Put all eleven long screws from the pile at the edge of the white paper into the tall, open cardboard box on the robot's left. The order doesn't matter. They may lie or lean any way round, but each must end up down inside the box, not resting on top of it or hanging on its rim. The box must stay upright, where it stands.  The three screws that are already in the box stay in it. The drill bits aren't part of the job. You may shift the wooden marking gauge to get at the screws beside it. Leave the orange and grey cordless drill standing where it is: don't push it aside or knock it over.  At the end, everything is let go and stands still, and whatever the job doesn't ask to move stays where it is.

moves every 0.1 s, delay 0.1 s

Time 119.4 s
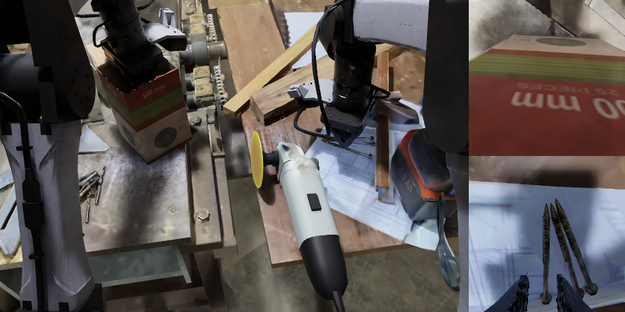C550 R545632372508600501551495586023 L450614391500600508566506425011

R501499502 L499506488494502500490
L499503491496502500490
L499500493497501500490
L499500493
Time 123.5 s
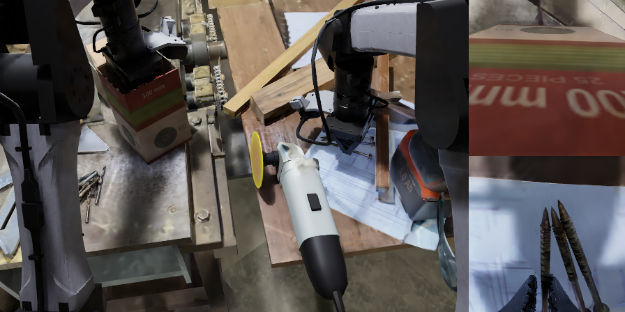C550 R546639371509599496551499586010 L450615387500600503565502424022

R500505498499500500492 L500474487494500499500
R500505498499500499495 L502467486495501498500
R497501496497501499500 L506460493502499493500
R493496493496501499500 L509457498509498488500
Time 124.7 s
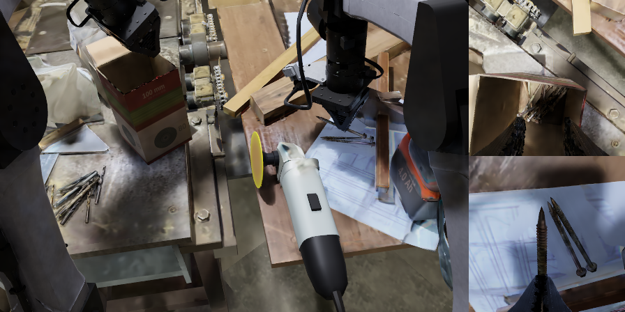C550 R541624373508599494566499575004 L460589387523589539574510433030

R464472509508541515497 L542475510523497475500
R464474508507543516497 L542476510524497476500
R463469511507543517497 L544478512525498477500
R462465515508543518497 L546478513527499477500
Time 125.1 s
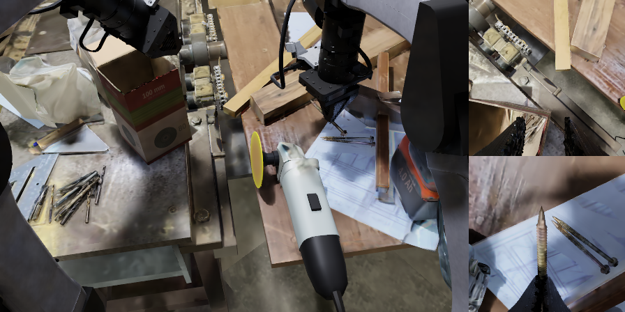C550 R535621374499600497589502545004 L470587384535576555578508438030

R462461516508543519497 L547478514529499478500
R462460515507543519497 L547477515531498478500
R462457513505543520497 L547476509530498477500
R460452514505543521497 L545475503530498477500
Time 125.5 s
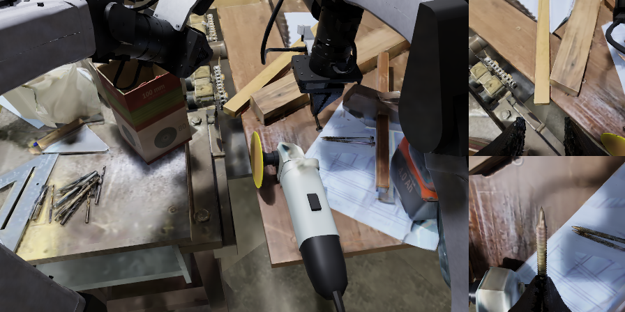C550 R528618376488599501599512505004 L483589381547558567579507439030

R461448513504542521497 L538472494528498476500
R463446513504542521497 L534468488527498475500
R461443512503538523497 L530474490523499478500
R458440511502535526497 L530480494519500481500
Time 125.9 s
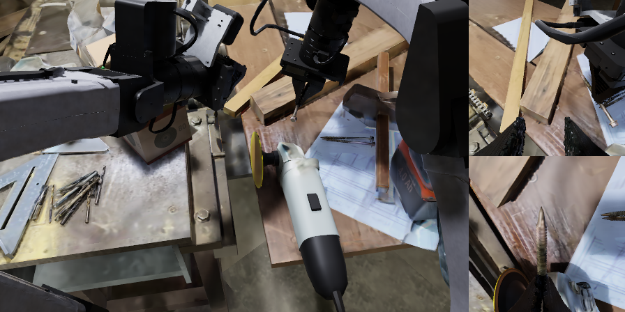C550 R521614378478597506591523465004 L496592374556537574579504438030

R466441509505528521497 L524492506511499487500
R475445507506522515497 L520504514503498493500
R482451505507513510497 L514517517497498497500
R485456504508507508497 L513523514493499500500
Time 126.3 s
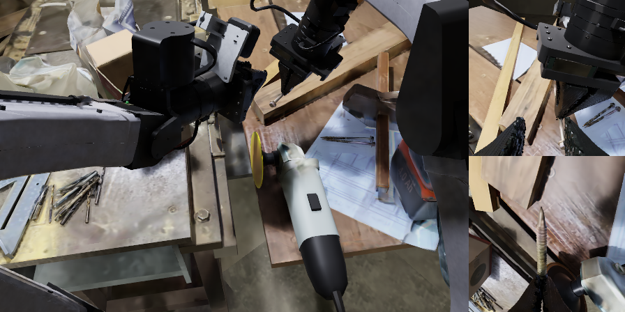C550 R515609380469595510574531440004 L503594372560528575578502437030

R486460503508503507497 L510509512497499498500
R487462501508502507497 L509498511
R487462501509500506497 L506495510501499497500
R487463501509500506497 L506495510501499497500
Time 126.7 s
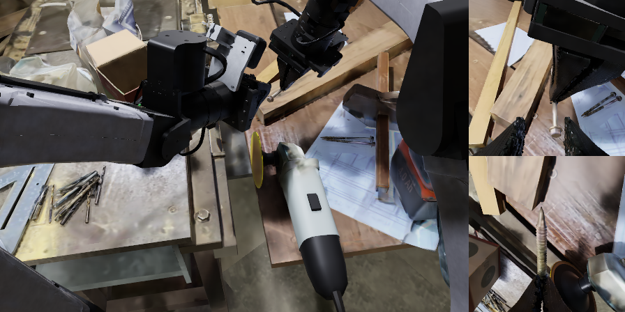C550 R515608380469594512571531436004 L504599373560533573577500437030

R488465501508499506497 L506495510501499497500
R491473503507500505497 L506495511501499497500
R496486503504500503497 L505495509
L503495506
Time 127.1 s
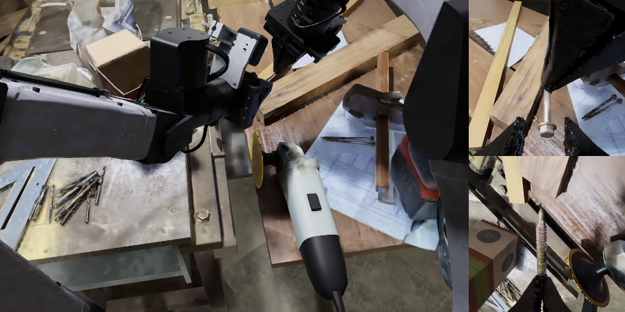C550 R512598380464591519569540439004 L505600374560533573578499437030

R500506501 L502494503
R500507501 L501494502
R501507501 L501496502
R501507501 L501498501
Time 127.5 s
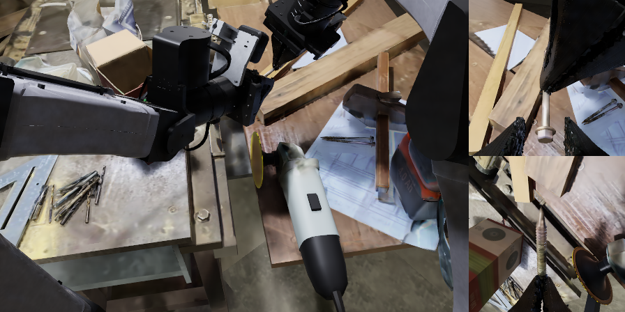C550 R511597381463591520569541440004 L505599375560532574578498437030

R501507500 L500499501
R501507500
R501507500
R501507500
R501507500
R501507500
R501506500
R501506500
R501506500
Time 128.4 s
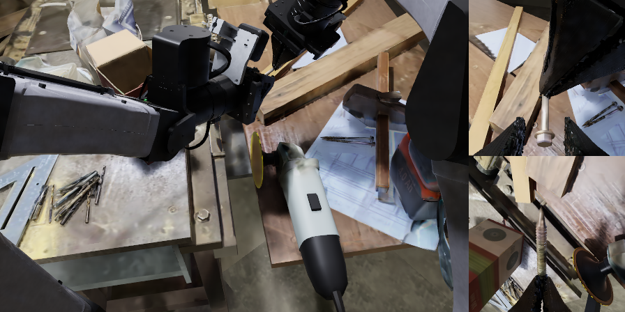C550 R511597381463591520569541440004 L506598375560531574578498437030

R501505499
R501502499
hold
hold
